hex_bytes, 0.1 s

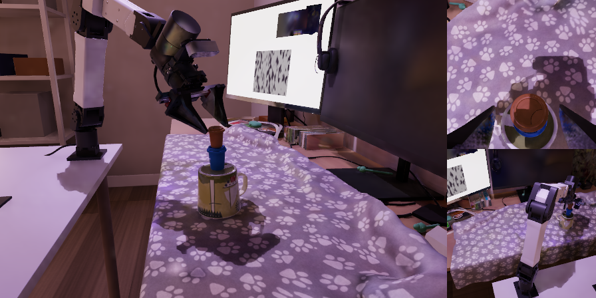R -18 112 570, 56 71 -42, -64 5 -77, 57. Camera 295, 0 27 96, 100 0 0

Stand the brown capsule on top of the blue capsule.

8227FC6EB800800800573
